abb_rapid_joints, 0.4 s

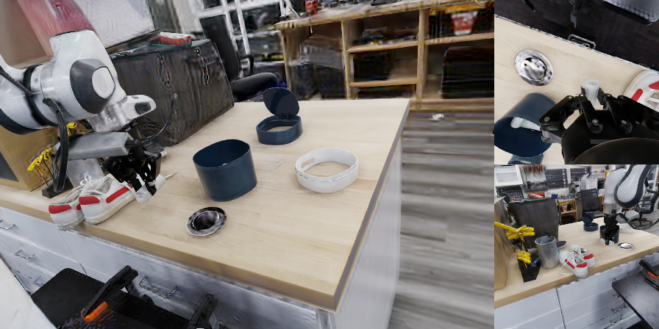R joints -1 4 24 -156 -8 162 12, 380 170 76, 4 1 -100, -29 96 0, 29. Camera -24 -415 431, 72 52 -47, 48 -85 -21
MoveAbsJ [-1.5,4.5,24.2,-155.8,-7.8,162.3,12.1], vmax, fine, tool0;
g_MoveTo 28.7;

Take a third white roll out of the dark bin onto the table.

MoveAbsJ [3.3,9.8,18.2,-157.0,-19.9,168.9,29.0], vmax, fine, tool0;
g_MoveTo 0.0;
